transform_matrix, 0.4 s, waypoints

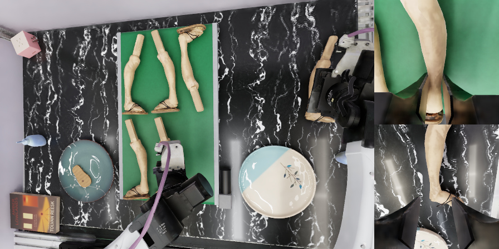R 504 -414 84, 36 -3 -93, -11 -99 -1, 47. L 300 -22 59, 38 24 -89, 8 -97 -22, 20. Camera 453 -198 705, -1 20 -98, -1 -98 -20
right matrix: 0.925 -0.113 0.363 0.504 -0.109 -0.994 -0.033 -0.414 0.364 -0.008 -0.931 0.084; gripper: 0.047
left matrix: 0.920 0.083 0.384 0.300 -0.012 -0.971 0.239 -0.022 0.392 -0.224 -0.892 0.059; gripper: 0.020

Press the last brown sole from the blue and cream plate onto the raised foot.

right gripper: 0.046
left matrix: 0.916 0.093 0.389 0.300 -0.005 -0.970 0.244 -0.020 0.400 -0.225 -0.888 0.063; gripper: 0.039
